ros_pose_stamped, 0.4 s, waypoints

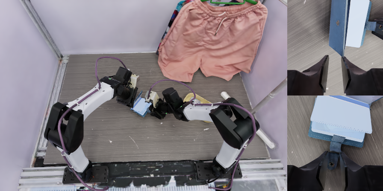R 303 -19 25, 31 71 -64, 92 -39 1, 24. L 322 99 87, 26 -31 -92, -44 -88 17, 24. Camera -94 29 904, 49 0 -87, -3 -100 -1
right_pose: {position: {x: 0.3027, y: -0.0190, z: 0.0247}, orientation: {x: -0.752, y: -0.503, z: -0.358, w: 0.231}}
right_gripper: {position: 0.0237}
left_pose: {position: {x: 0.3222, y: 0.0994, z: 0.0868}, orientation: {x: 0.956, y: -0.210, z: 0.162, w: 0.125}}
left_gripper: {position: 0.0242}

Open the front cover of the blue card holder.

right_pose: {position: {x: 0.3022, y: -0.0218, z: 0.0198}, orientation: {x: -0.760, y: -0.497, z: -0.352, w: 0.227}}
right_gripper: {position: 0.0000}
left_pose: {position: {x: 0.3089, y: 0.1162, z: 0.0738}, orientation: {x: 0.958, y: -0.209, z: 0.155, w: 0.120}}
left_gripper: {position: 0.0250}
